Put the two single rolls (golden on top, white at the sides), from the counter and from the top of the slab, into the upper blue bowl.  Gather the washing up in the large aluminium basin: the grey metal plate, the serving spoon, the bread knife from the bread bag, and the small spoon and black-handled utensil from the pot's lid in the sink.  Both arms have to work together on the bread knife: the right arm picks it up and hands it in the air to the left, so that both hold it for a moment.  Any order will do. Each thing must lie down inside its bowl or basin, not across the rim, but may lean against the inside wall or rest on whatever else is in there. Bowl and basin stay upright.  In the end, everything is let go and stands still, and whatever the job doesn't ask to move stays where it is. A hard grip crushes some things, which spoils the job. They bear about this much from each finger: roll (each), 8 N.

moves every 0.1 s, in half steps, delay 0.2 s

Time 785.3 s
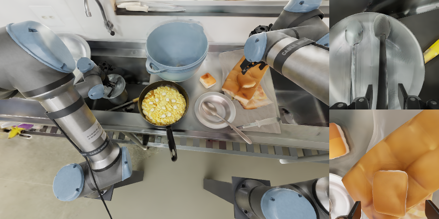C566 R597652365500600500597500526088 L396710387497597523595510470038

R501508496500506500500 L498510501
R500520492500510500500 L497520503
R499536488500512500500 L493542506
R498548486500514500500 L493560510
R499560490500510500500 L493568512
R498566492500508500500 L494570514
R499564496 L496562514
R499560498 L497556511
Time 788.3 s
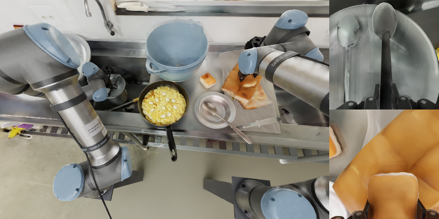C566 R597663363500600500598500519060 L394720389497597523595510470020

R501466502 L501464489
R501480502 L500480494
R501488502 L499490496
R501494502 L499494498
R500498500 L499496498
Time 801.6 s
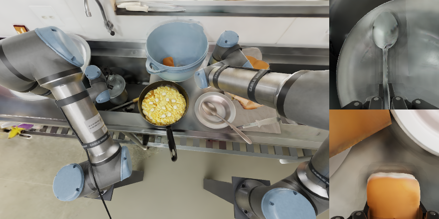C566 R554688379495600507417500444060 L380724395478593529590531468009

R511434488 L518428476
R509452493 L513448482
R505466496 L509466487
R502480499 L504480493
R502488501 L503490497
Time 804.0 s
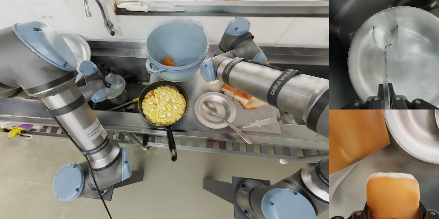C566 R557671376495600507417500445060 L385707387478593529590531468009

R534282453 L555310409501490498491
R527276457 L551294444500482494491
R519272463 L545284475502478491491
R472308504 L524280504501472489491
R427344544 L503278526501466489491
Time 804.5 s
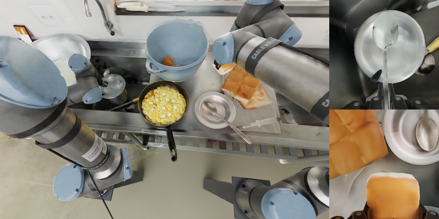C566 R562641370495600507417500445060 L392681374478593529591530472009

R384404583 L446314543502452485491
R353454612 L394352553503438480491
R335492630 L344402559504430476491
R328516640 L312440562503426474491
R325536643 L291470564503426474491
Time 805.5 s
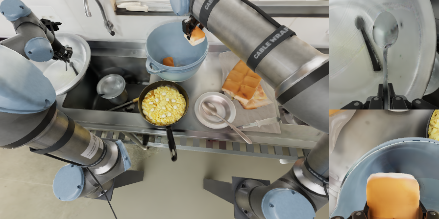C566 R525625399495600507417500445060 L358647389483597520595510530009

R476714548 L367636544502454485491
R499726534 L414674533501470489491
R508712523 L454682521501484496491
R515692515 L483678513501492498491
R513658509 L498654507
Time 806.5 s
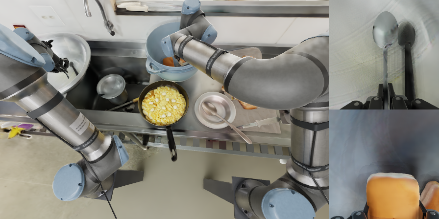C566 R518676411495600507417500445060 L332683398488598517582500558009

R501524498500500500514 L502520499500500500515
R501514498500500500514 L502512499500500500515
R501510498500500500514 L502508499500500500515
R501508498500500500514 L502506499500500500515
R502506499500500500506 L502504499500500500514
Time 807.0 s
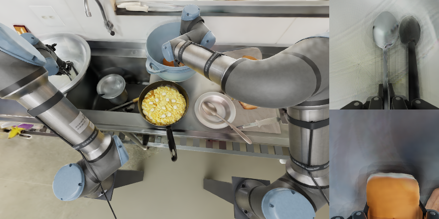C566 R518681411495600507417500445064 L332688398488598517582500558010

R500504500
hold
hold
hold
hold
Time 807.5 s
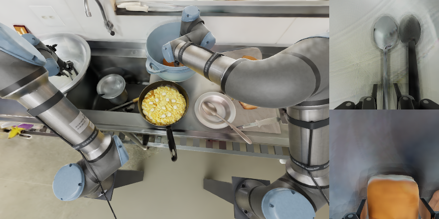C566 R518682411495600507417500445074 L332688398488598517582500558024

hold
R500490500 L500484500
R500482500 L500468500
R500460500 L499430498
R500438500 L498394499
R498410499 L493350496
R495392497 L488316495
R492370494 L509298479
R487352491 L531290462500500500500
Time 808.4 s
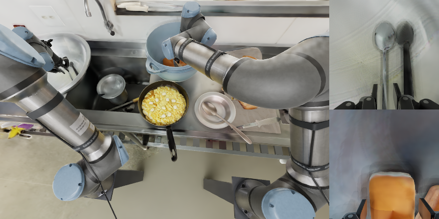C566 R518677411495600507417500445074 L332677398488598517582500558024

R485340490 L581326435498498499500
R484330488 L625366412
R487326483 L662412396495498497500
R492324479 L684448385495498495500
R517336466501492502500 L695468380495498495518
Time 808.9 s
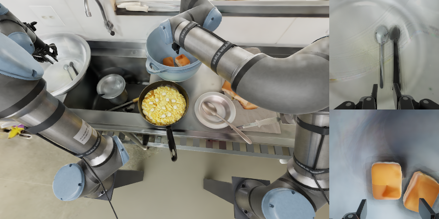C566 R517656410495600507417500445074 L340650391488598516581500558024

R543348453503486503500 L702480378495496495518
R578386438504472505500 L704486375495496497518
R606422428504462507500 L706488375495496497518
R627462420505456509500 L706490377495498497511
R637488419505454509500 L707492379495498497500
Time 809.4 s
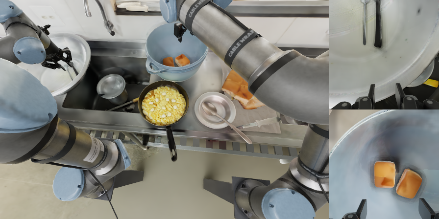C566 R522631404493600507421499439074 L372645372490599513580500559043

R643506418505454511481 L710492382495498497500
R645516417505454511481 L710494384496498495500
R647520417505454511481 L711494388496496495500
R649522416505454511490 L712496392496496495500
R648522414505456509491 L716496397495496497500
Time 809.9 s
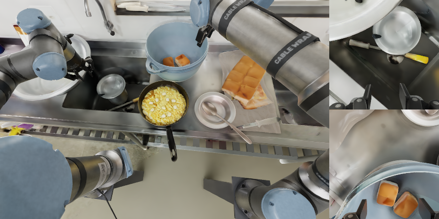C566 R543631392486599507438497422065 L404643354492599511580500560042

R648524414505456509500 L717496401495498497500
R646524415505456509500 L720498404495498497500
R647524417505454509500 L721498408
R647524417505454511500 L723500414495498497500
R647524417505454511500 L724500418495498497500
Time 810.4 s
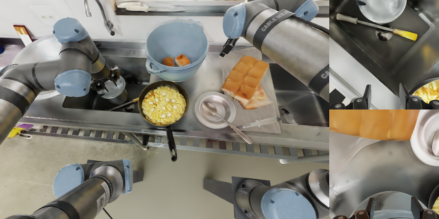C566 R564634381481598505456496410055 L434643341494599509579500562042

R649524416505454511500 L726500423495498497500
R648524414505454511500 L729502427495498497500
R648524414505454509500 L730502432497498497500
R648524414503456510500 L733504436497496497500
R646526413503456510500 L734506440497496497500
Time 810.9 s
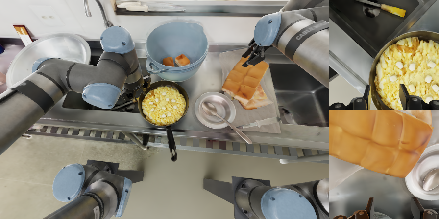C566 R586638368474597502479496402055 L468643330495600506578500562042

R646528413503456510500 L735506441497496497500
R641534410505454511500 L735506443497498497500
R638540409505454511500 L736506445495498497500
R633548404505458509500 L736508445495498497500
R630554401505462509500 L736508445495498497500
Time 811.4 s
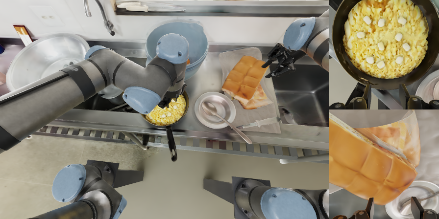C566 R608643356470595497503497400055 L503644321497600504577500564042

R625562398502474506500 L736508445495498497500
R620570395501482504500 L737508447496498495500
R613578393501490502500 L735520448496498495500
R607582393 L731534449495498495500
R599586395 L712574454
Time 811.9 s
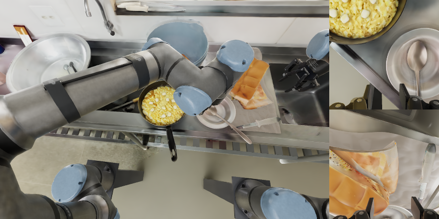C566 R628651341467594493520500402055 L538645313498600502576500564042

R591588397 L694610459
R579582407 L655640468
R568574416 L623658478
R550558436 L585638484
R538544452 L557614490
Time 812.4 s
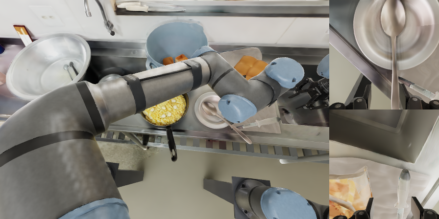C566 R643663326467594493522500402055 L569657307500600500576500565042

R524528468 L534576495
R513516482 L520546496
R507508490 L510524499
R503504495 L506512500
R501502496 L504504501
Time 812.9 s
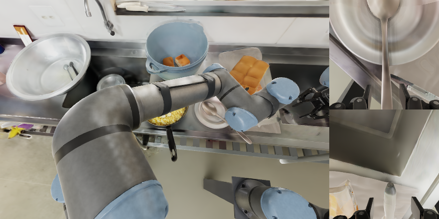C566 R648670319467594493522500402055 L577673306500600500576500565042

hold
hold
hold
hold
hold
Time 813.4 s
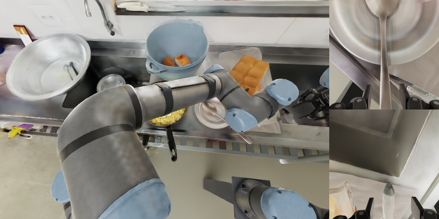C566 R648670318467594493522500402055 L578674306500600500576500565042

hold
L498508501500498500500
L500518500
L500536500500494500500
L501554502500494500500
L500564500
L500568500
L500562500
L498556501
L498540501
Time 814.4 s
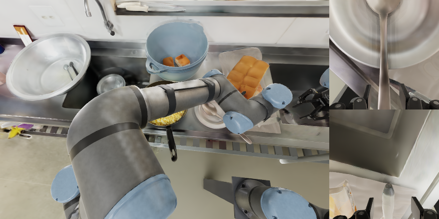C566 R648670318467594493522500402055 L578681306500600500574500567042

L498526501
L498516501500500500460
L498512501500500500460
L498508501500500500460
L498504501
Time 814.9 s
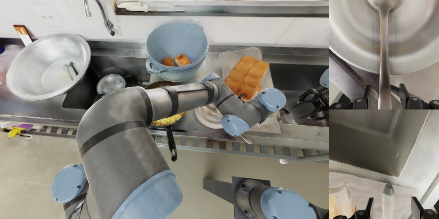C566 R648670318467594493522500402055 L578686306500600500574500567042

L500500500500500500466
L500498500500500500480
L500488500500500500483
L500480500500500500483
L500454500500500500483
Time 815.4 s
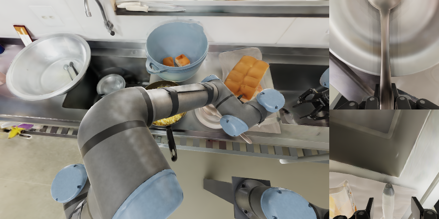C566 R648670318467594493522500402055 L578687306500600500574500567018

L502428499
L502408501
L502396499
L502406499
L502420499
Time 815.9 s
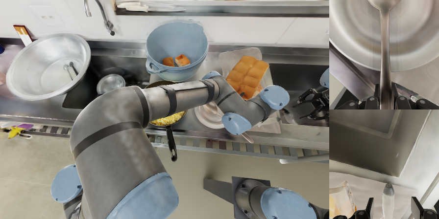C566 R648670318467594493522500402055 L578680306500600500574500567018

L502444499
L502462499
L502476499
L502484499
L502490499
